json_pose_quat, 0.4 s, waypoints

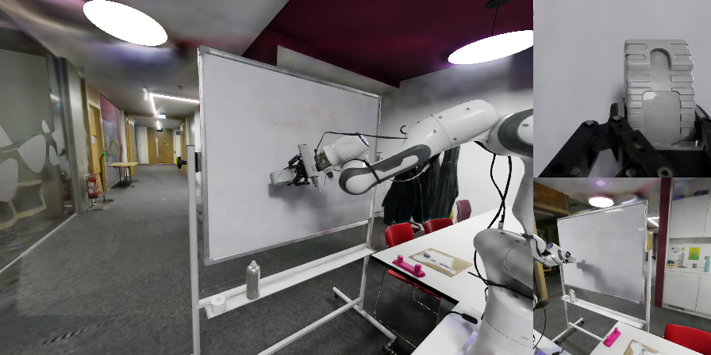R 631 320 522, 80 36 -49, 52 -1 85, 56. Camera -43 806 639, 86 -49 -14, -49 -87 4
{"arm": {"position": [0.631, 0.320, 0.522], "rotation": [0.225, 0.545, 0.668, 0.454], "gripper": 0.056}}

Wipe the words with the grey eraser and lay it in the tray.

{"arm": {"position": [0.642, 0.301, 0.542], "rotation": [0.236, 0.544, 0.665, 0.455], "gripper": 0.016}}
